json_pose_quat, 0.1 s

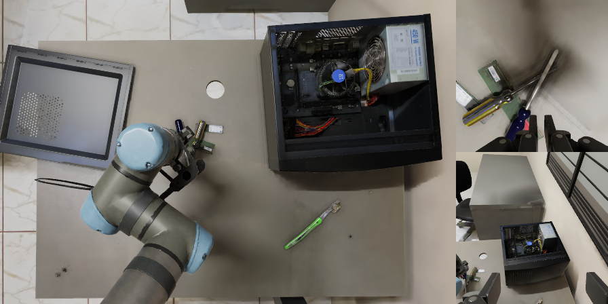R 265 -239 676, 79 -19 -57, -16 -98 11, 88. L 601 63 63, 0 0 -100, -65 76 0, 11. Camera 575 -70 842, 2 0 -100, -1 -100 0
{"right": {"position": [0.265, -0.239, 0.676], "rotation": [0.086, 0.886, -0.047, 0.453], "gripper": 0.088}, "left": {"position": [0.601, 0.063, 0.063], "rotation": [0.002, 0.345, -0.939, 0.001], "gripper": 0.011}}

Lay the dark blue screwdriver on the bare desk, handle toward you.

{"left": {"position": [0.607, 0.062, 0.061], "rotation": [0.002, 0.317, -0.948, 0.001], "gripper": 0.046}}
